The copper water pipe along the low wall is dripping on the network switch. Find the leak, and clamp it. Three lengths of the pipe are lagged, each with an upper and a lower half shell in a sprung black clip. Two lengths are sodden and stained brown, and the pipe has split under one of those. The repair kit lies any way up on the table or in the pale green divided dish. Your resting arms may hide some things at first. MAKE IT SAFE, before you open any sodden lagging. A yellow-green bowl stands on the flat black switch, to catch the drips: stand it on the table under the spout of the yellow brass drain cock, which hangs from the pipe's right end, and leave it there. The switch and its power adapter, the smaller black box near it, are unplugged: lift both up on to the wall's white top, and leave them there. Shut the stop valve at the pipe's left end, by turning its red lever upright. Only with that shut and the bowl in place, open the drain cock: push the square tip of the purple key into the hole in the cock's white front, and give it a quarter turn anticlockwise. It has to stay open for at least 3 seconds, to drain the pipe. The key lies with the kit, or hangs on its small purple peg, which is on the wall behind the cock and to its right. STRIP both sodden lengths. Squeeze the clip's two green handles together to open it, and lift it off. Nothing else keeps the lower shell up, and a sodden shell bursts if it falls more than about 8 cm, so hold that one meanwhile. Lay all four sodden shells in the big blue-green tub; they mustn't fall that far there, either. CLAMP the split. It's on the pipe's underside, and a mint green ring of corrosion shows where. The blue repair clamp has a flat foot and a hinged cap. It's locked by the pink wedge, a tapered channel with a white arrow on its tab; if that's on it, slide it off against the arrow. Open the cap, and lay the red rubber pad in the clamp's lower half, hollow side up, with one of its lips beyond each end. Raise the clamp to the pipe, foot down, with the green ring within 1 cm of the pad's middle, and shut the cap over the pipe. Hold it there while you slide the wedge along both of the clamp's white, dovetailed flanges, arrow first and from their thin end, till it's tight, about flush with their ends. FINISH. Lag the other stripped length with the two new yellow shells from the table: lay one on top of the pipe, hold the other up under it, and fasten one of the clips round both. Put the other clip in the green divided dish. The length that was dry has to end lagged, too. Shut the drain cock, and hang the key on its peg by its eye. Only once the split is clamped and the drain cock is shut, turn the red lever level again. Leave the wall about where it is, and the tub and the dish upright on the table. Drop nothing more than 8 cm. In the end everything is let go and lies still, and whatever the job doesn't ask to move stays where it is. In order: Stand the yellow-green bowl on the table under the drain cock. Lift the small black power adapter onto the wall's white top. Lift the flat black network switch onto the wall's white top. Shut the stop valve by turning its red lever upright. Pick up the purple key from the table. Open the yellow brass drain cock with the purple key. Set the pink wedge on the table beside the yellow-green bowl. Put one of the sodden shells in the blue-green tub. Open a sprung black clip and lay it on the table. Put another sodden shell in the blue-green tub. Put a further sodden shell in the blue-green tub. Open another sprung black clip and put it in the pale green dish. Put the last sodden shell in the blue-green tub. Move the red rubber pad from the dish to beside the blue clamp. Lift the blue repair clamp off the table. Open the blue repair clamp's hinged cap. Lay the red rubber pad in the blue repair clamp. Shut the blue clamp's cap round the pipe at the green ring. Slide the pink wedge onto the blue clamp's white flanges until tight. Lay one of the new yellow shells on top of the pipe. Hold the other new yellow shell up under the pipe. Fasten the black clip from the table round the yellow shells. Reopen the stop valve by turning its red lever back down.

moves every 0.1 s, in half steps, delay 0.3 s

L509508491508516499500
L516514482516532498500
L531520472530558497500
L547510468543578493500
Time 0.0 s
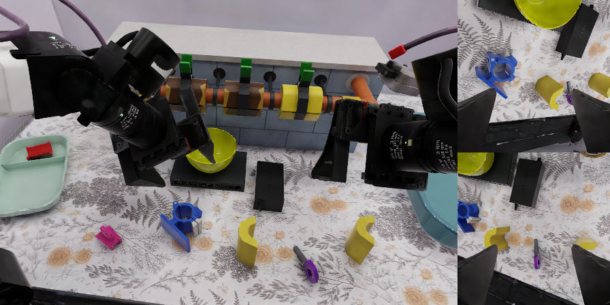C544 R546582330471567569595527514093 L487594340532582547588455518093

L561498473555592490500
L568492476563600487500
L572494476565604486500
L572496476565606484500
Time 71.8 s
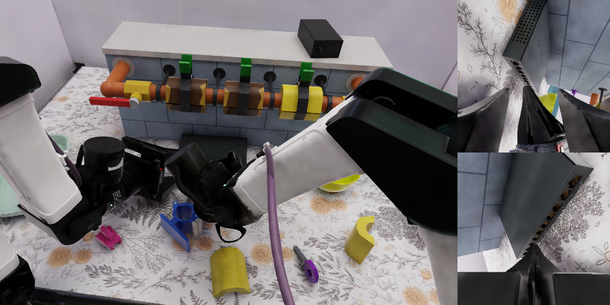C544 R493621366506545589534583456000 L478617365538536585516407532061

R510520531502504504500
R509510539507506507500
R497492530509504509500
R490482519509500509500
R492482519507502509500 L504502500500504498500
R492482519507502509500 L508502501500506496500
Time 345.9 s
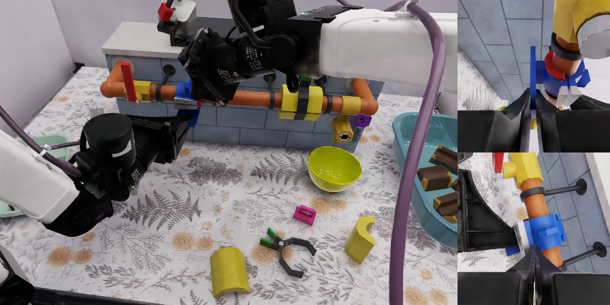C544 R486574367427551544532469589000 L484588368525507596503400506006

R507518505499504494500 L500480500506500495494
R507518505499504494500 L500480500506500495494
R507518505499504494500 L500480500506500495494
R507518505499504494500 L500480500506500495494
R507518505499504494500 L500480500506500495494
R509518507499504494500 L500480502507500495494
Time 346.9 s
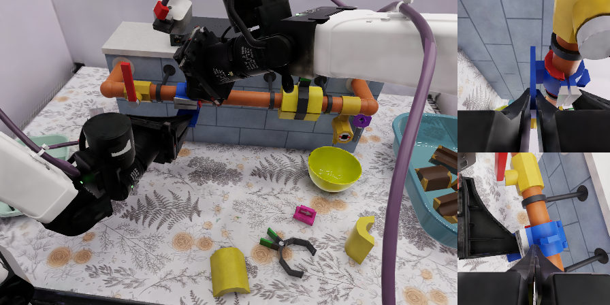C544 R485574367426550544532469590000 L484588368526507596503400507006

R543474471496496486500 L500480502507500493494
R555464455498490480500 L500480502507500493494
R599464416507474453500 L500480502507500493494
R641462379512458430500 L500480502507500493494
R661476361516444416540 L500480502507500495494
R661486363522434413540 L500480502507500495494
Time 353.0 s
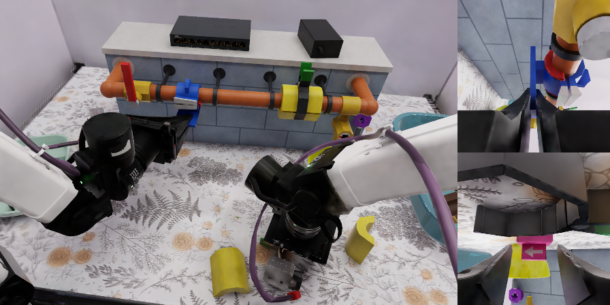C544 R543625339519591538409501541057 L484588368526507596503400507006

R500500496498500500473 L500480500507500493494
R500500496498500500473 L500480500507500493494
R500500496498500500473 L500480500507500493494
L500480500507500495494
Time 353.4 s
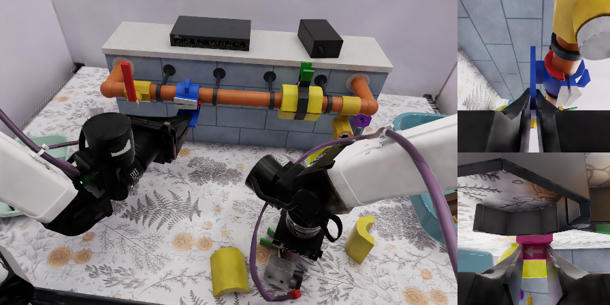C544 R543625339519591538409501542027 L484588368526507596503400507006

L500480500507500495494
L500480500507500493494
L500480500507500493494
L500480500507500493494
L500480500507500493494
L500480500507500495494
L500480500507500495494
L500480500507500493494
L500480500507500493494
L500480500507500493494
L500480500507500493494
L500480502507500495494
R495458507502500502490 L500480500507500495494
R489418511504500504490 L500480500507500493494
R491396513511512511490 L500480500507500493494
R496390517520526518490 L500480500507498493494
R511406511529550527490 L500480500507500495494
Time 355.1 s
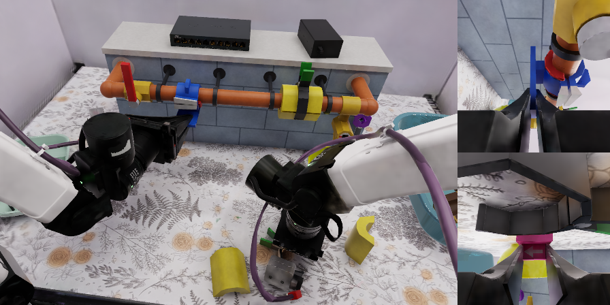C544 R544625339519591537409502541027 L484588368526507596503400507006

R525422505534570534490 L500480500507500495494
R525424509541584542490 L500480500507500493494
R518416514548590547490 L500480500507500493494
R497418523552592550490 L500480500507498493494
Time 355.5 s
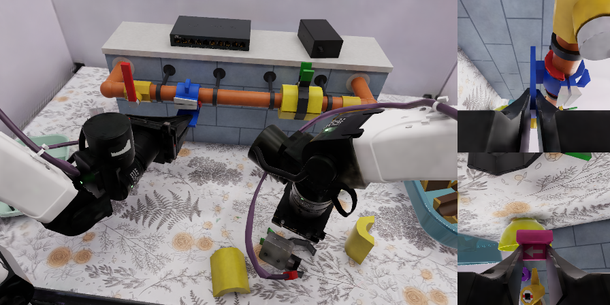C544 R543610339515591539415492552027 L484588368526507596503400507006

R483426524552592552490 L500480500507500493494
R465432528553592556490 L500480500507500493494
R453438532551592561490 L500480502507500493494
R441444533551592563490 L500480500507500493494
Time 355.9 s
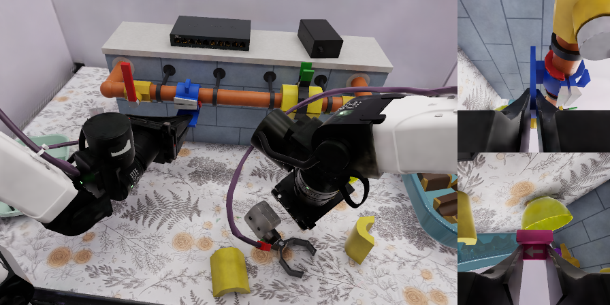C544 R546603339516588546440472575027 L484588368526507596503400507006

R435444534554592564490 L500480500507500493494
R427446535554590568490 L500480500507500493494
R422446535555588572490 L500480500507500493494
R416448536555586574490 L500480500507500495494
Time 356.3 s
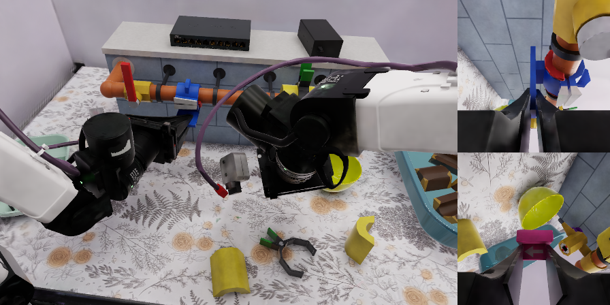C544 R539594342516581556489445583027 L484588368526507596503400507006

R410448537555584576490 L500478502507498495494
R411450534553580576490 L500480500507498495494
R419450533551574575490 L500480500507500493494
R435454530546566567490 L500478502507500493494
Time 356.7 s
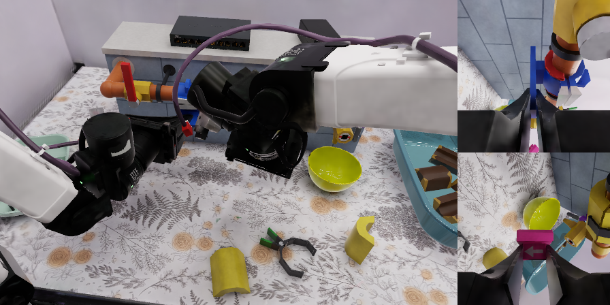C544 R527589345516574565537434566027 L484588368526507596503400507006

R445454528543558559490 L500478502507500493494
R453456526541550556490 L500480500507500493494
R455458525540546552490 L500480500507500495494
R457456525538544552490 L500480500507500495494
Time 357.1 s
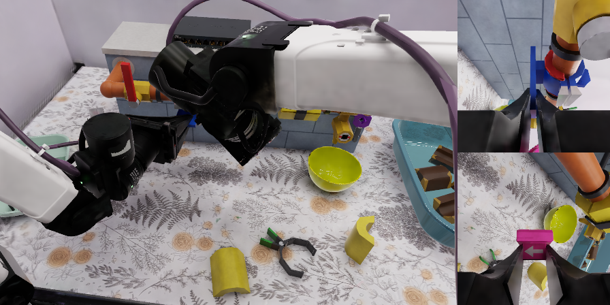C544 R516585347515568572570442541027 L484588368526507596503400506006

R455454527540544552490 L500480500507500495494
R457454527538542552490 L500478500507500493494
R457454525538542552490 L500478500507500493494
R457454525538542552490 L500480500507500493494
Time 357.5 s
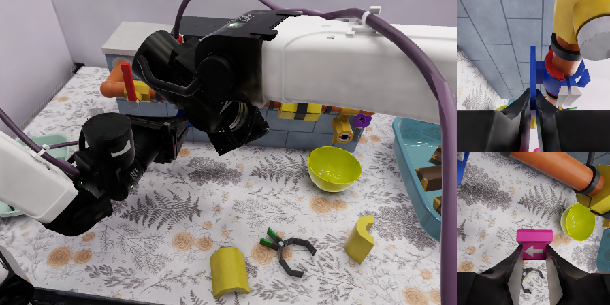C544 R509581349516563576590459516027 L484588368526507596503400506006

R457452525540542554490 L500478500507500493494
R456458535538536546490 L500478500507500493494
R457464545535530540490 L500478500507500493494
R462484553527522525490 L500478500507500493494
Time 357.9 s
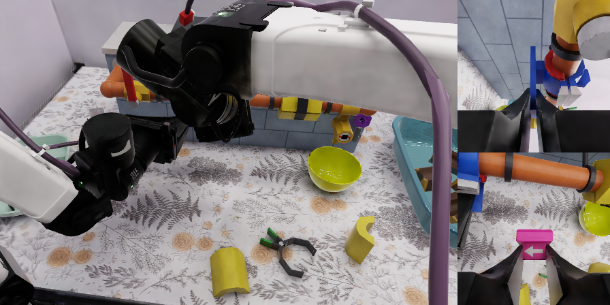C544 R505578350516559579597476499027 L484588368526507596503400506006

R470504556519516512490 L500480500507498495494
R479502547517512508490 L500480500507500495494
R486490540519510508490 L500480500507500495494
R492476533519508510490 L500478502507500493494
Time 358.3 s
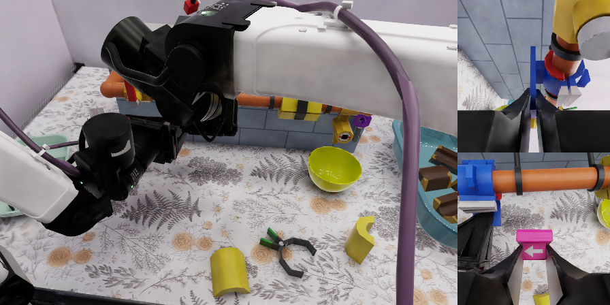C544 R499577352516555582599492485027 L484588368526507596503400506006

R491470529519508510490 L500478502507498493494
R493470527519508510490 L500478500507500493494
R493470525519508508490 L500478500507500493494
R495472523517508508490 L500478500507500493494
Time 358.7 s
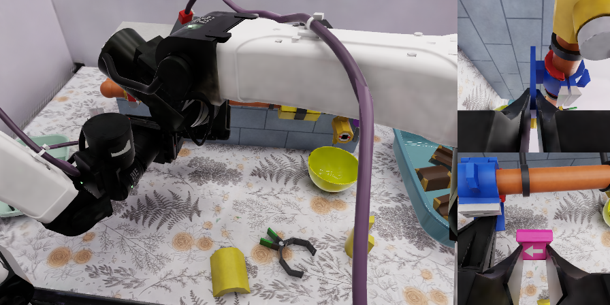C544 R497581354518555582598492484027 L484588368526507596503400506006

R496478519515506506490 L500478500507500493494
R495484513511504505490 L500478500507500493494
R497492508504502504490 L500480502507500493494
R500496502 L500480500507500495494
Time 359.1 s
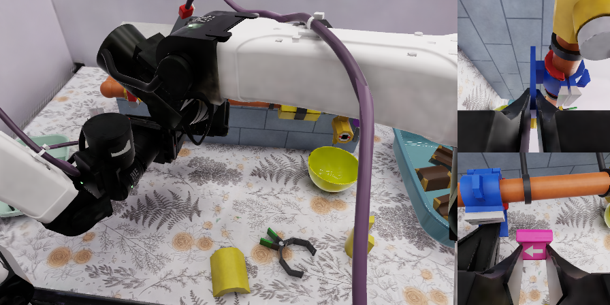C544 R497579356518551584598495482027 L484588368526507596503400506006

L500480500507500495494
L500478500507500495494
R500504496 L500478502507500493494
R500504496 L500478500507500493494
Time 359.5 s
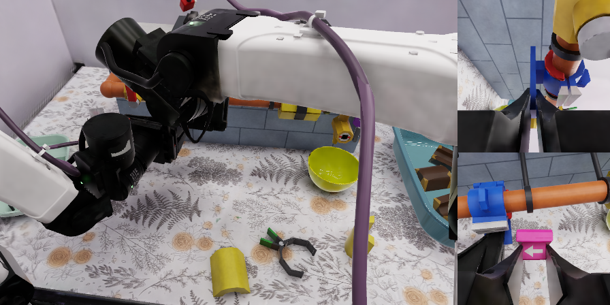C544 R496577358518548586598497480027 L484588368526507596503400506006

R500502496 L500478500507500493494
R500502496 L500480500507500493494
R500502496 L500480500507500493494
R500504496 L500480500507500495494
R500504496 L500478500507500493494
R500504500498496498490 L500478500507500493494
R498506502498494498490 L500478502507500493494
R497508506498492498490 L500478500507500495494
R495510509498490500490 L500478500507500495494
R497512508498490498490 L500478500507500493494
R497514508498488498490 L500480500507500493494
R497508506498488500490 L500480500507500493494
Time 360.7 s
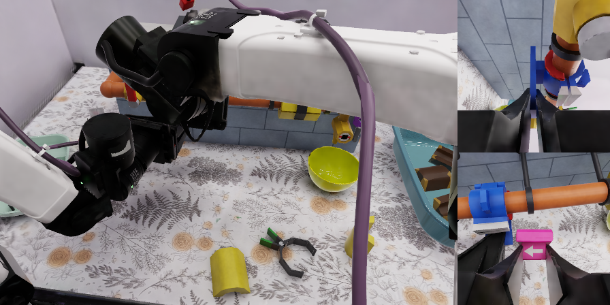C544 R496576358518548586598497481027 L484588368526507596503400506006

R497506506498488500490 L500478500507500493494
R499502506498488502490 L500478500507500493494
R499498506498488502490 L500478500507500493494
R499498506500486502490 L500480500507500493494
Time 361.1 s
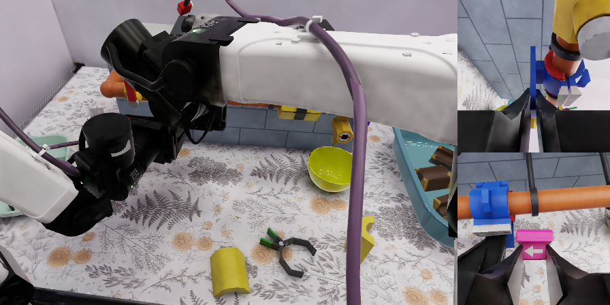C544 R495579360516549586599496484027 L484588368526507596503400506006

R497496506500486502490 L500480500507500495494
R498496504500488502490 L500478500507500495494
R498492502500492504490 L500480500507500495494
R500492500500494504490 L500480500507500493494
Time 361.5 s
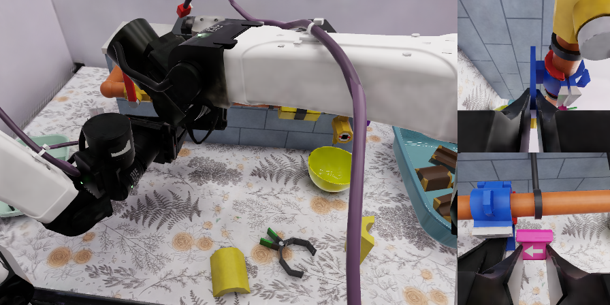C544 R495580361513550586599495488027 L484588368526507596503400506006

R502494498500494504490 L500480502507500493494
R502494496 L500478500507500493494
R504494496 L500478500507500493494
R502492498 L500478500507500493494
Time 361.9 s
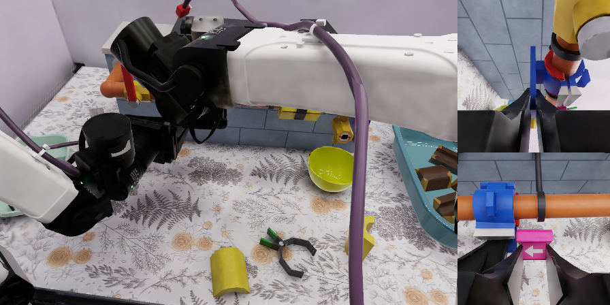C544 R495580362511550586599495490027 L484588368526507596503400506006

R500492500 L500478500507500493494
L500478500507500493494
R500504500 L500480500507500493494
R500506500 L500480500507500495494
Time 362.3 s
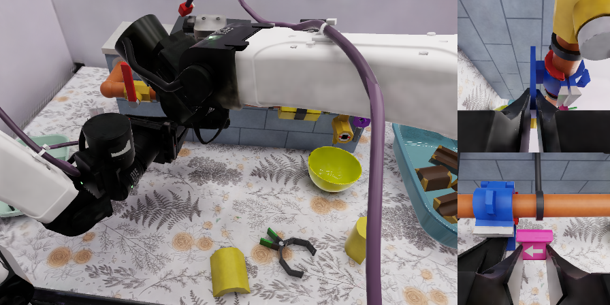C544 R495579361508550586600497492027 L484588368526507596503400506006

R500506500 L500478500507500495494
R500504500 L500478502507500493494
R500504500 L500478500507500493494
R500504500 L500478500507500493494
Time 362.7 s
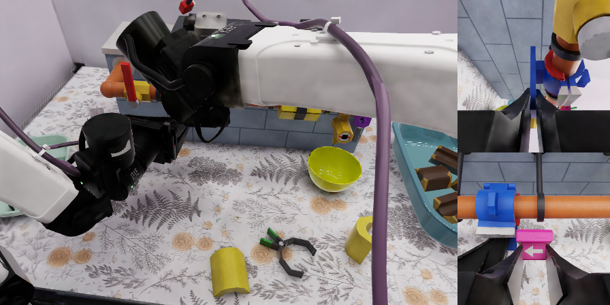C544 R495579362508550586600497493027 L484588368526507596503400506006

L500480500507500495494
L500480500507500495494
L500478502507500493494
R500502502 L500480500507500493494
R500500502 L500478500507500493494
R498498504 L500480500507500493494
R498498504 L500478500507500493494
R498498504 L500478500507500493494
R498498504 L500478500507500493494
R498498502 L500478500507500493494
R498496502 L500478502507500493494
R496498502 L500478500507500495494
R496498502 L500478500507500495494
L500478500507500495494
R500504500 L500480500507500493494
L500480500507500493494
L500478500507500493494
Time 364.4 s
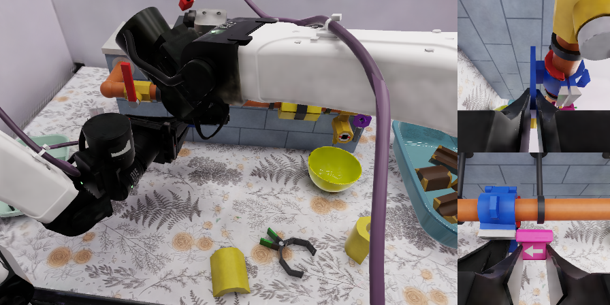C544 R495578362508550587600498493028 L484588368526507596503400506006

L500480500507500493494
L500480500507500493494
L500478500507500493494
R500498500 L500480500507500493494
R500496500 L500478502507500493494
R500494500 L500480500507500495494
R500492500 L500478500507500495494
R500494500 L500480500507500495494
L500478500507500493494
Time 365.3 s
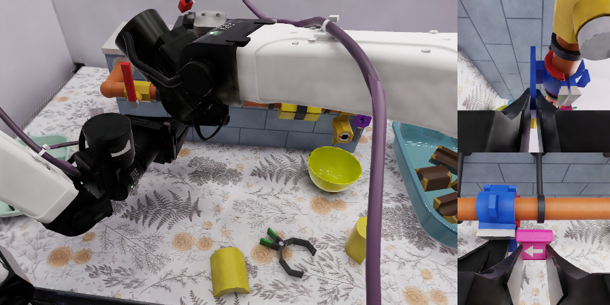C544 R495579362508550586600497493028 L484588368526507596503400506006

L500478500507500493494
L500478500507500493494
L500480502507500493494
L500478502507500493494
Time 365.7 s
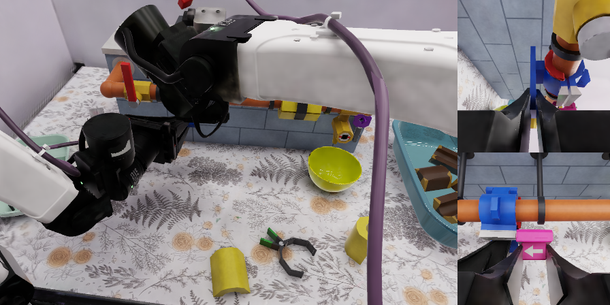C544 R495578362508550586600497493028 L484588368526507596503400506006

L500478500507500493494
L500478500507500493494
L500478502507500495494
L500478500507500495494
L500478500507500495494
L500478500507500493494
L500478500507500493494
R498500500 L500480500507500493494
R496500500 L500480500507500493494
R494502501 L500478500507500493494
R492502499 L500478500507500493494
R490504497 L500480500507500493494
R490504497 L500478500507500493494
R492502497 L500478500507500495494
R494502497 L500480500507498495494
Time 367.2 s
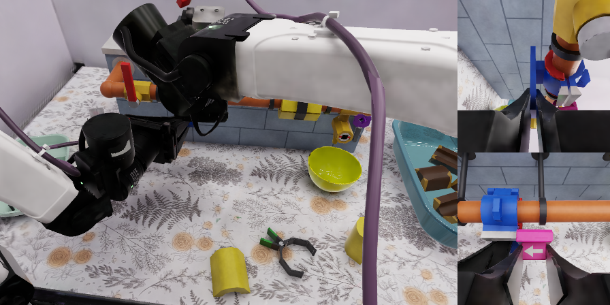C544 R494577362508550586600497493028 L484588368526507596503400506006

R494502499 L500478502507498495494
R494504499 L500478502507500493494
R494502499 L500478502507500493494
R496502498 L500480500507500493494
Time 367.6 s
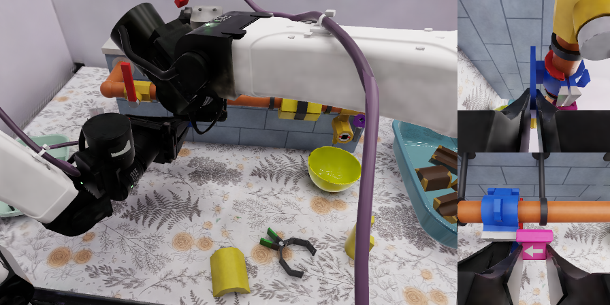C544 R494577363508550586600496493028 L484588368526507596503400506006

R496502498 L500480500507500493494
R496500500 L500480500507500493494
R496500500 L500478502507498493494
R496500500 L500480502507500493494
L500480500507500495494
L500478500507500495494
L500478500507500493494
L500480500507500493494
L500480500507500493494
L500478500507500495494
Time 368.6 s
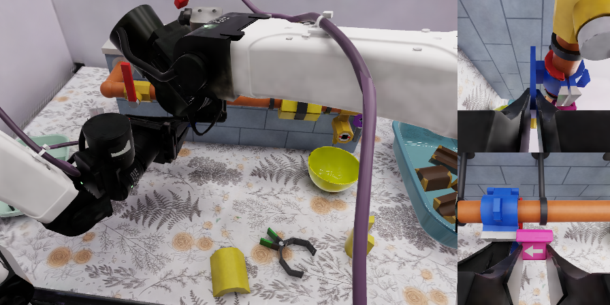C544 R494578362509550586600496492028 L484588368526507596503400506006

R496498504 L500478500507500495494
R495498509504498504490 L500478500507500493494
R489496507505498506490 L500478500507500493494
R481496508505496507490 L500478502507498493494
R473496507505496507490 L500478500507500493494
R467496508505496509490 L500480500505500493494
R459494507503494512490 L500478500507500493494
R451494508502492514490 L500480500507500495494
R442494507502492518490 L500480502507500495494
R434494508502490520490 L500478502507500495494
R436494507503490522490 L500478500507500495494
R436494507501490526490 L500480500506500495494
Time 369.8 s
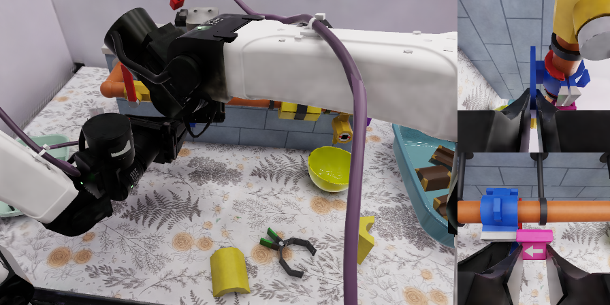C544 R494578362512548587599492491028 L484588368526507596503400506006

R437494509501490528490 L500480500507500495494
R436494507501488530490 L500480500506500495494
R436494507501488530490 L500480500507500495494
R436494507501488530490 L500480500506500495494
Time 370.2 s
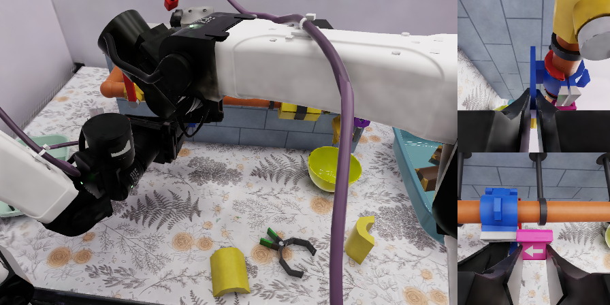C544 R494577362514548587599489490028 L484588368526507596503400506006

R436494507501488530490 L500480500506500495494
R436494507501488530490 L500480500506500495494
R436494507501488530490 L500480500506500495494
R436494507501488530490 L500480500506500495494
R436494507501488530490 L500480500506500495494
R436494507501488530490 L500480502506500495494
R436494507501490530490 L502480502506500495494
R500500500500500500490 L502480502507500493494
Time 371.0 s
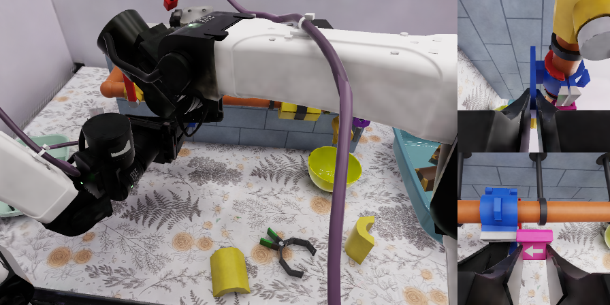C544 R494577362514548587599488490028 L484588368526507596503400506006

L502480502507500493494
L502480502507500493494
R496502498 L502480502507500493494
R496502498498498504490 L502480502507500493494
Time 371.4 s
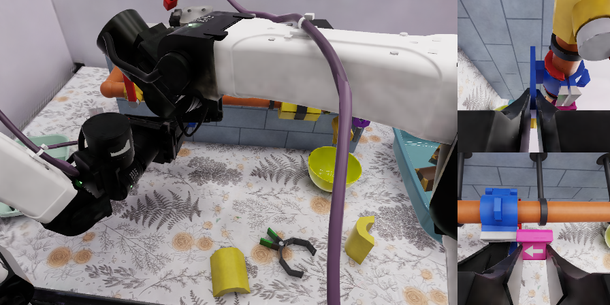C544 R494577362514548587599488490028 L484588368526507596503400507006

R498502496499498506490 L502480502507500493494
R498504496499498508490 L502480502507500493494
R497504494499498512490 L502480502507500493494
R497504494498496514490 L502480502507500493494
R499500494498496516490 L502480502507500493494
R499496492498494516490 L502480502507500493494
R499496492496494517490 L502480502507500493494
R499496492496494515490 L502480502507500493494
R499496492495494511490 L502480502507500493494
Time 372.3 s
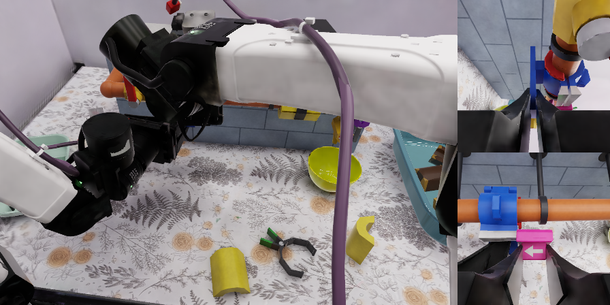C544 R494579362513548587599491490028 L484588368526507596503400507006

R499494492495494509490 L502480502507500493494
R499494492495496509490 L502480502507500493494
R501494492497496506490 L502480502507500493494
R501496492 L502480502507500493494
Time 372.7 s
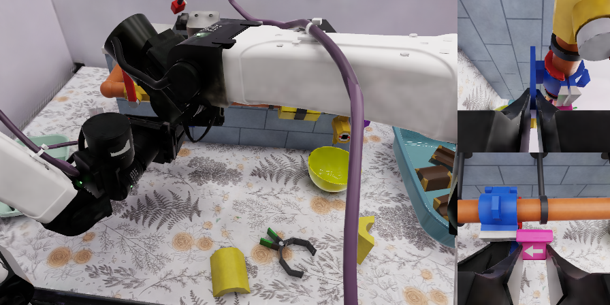C544 R494579362511548587599494490028 L484588368526507596503400507006

R511498493 L502480502507500493494
R513498494499502494490 L502480502507500493494
R514500496499502492490 L502480502507500493494
R514500498501502492490 L502480502507500493494
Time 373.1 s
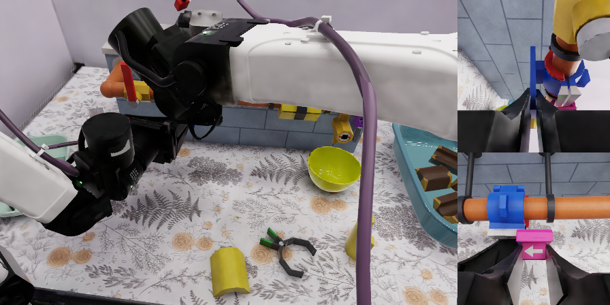C544 R492578362506550586600501493028 L484588368526507596503400506006

R514500498501502492490 L502480502507500493494
R514500498499502492490 L502480500507500493494
R514500498499502494490 L502480500507500493494
R512500499499502494490 L502480500507500493494
R508500499 L502480502507500493494
R506500499 L502480502507500493494
L502480500507500493494
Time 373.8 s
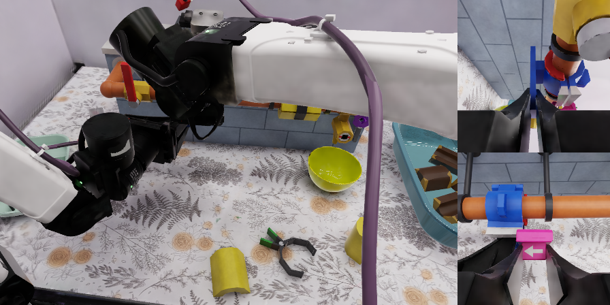C544 R493578361506550586600500493028 L484588368526507596503400506006

L502478500507500493494
R493496505 L502480500507500495494
R493496505 L502480500507500495494
R493496505 L502480500507500493494
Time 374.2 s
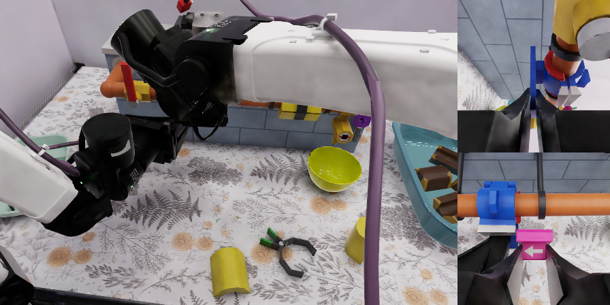C544 R494579361508551586600497492028 L484588368526507596503400506006

R493494507 L502480500507500493494
R493492507 L502480500507500495494
R493492509 L502480500507500495494
R493490509 L502480500506500495494
R493490509 L502478500506500495494
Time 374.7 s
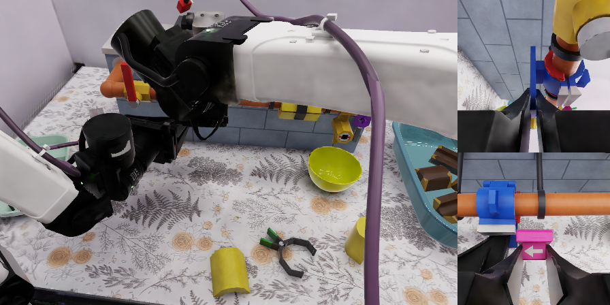C544 R494579361508551586600497492028 L484588368526507596503400506006

R493488511 L500480500506500495494
R493488511 L500480500506500495494
R493490509 L500480502506500495494
R493494507 L502480500506500495494
R493494507 L502480500506500495494
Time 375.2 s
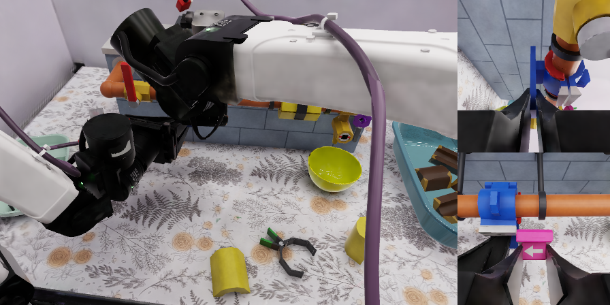C544 R494578361508551586600497492028 L484588368526507596503400506006

R495496507 L502480500506500495494
R494500505 L498480502506500495494
R494504505 L498480502506500495494
R494506503 L500480502506500495494
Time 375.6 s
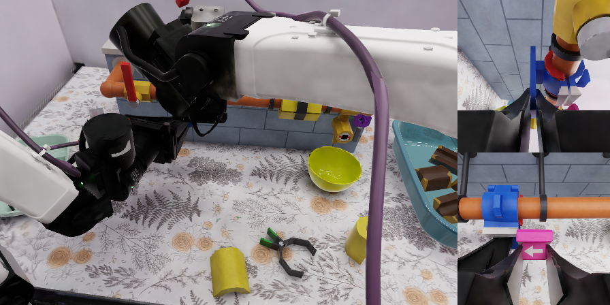C544 R494577361508550586600498493028 L484588368526507596503400506006

R494506503 L502480500506500495494
R494506501 L502482500506500495494
R494506501 L502482500506500495494
R496506500 L500482502507500493494
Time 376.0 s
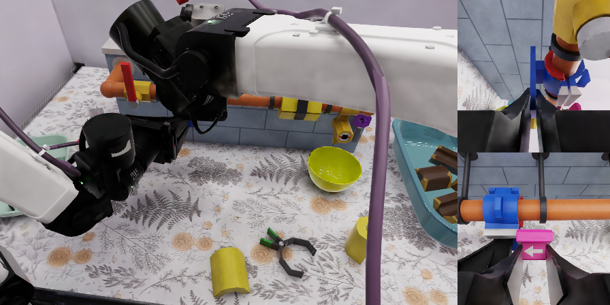C544 R494576362508550586600498492028 L484588368526507596503400506006

R498504500 L500482502507500493494
L500482502507500493494
L502482500507500493494
L502482500507500493494
